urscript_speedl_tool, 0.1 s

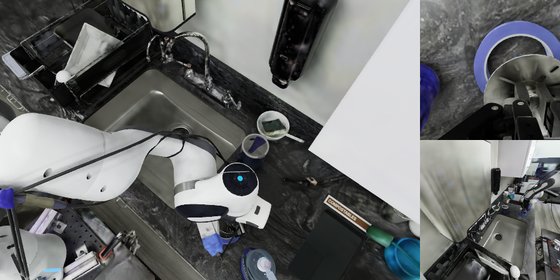R 58 881 195, 0 100 -1, -33 1 94, 15. Camera 1102, 0 88 47, 100 0 0

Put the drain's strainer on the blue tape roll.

speedl(in_tool([-0.003, -0.017, 0.005, 0.00, 0.00, 0.00]), a=5)
rq_move(255)
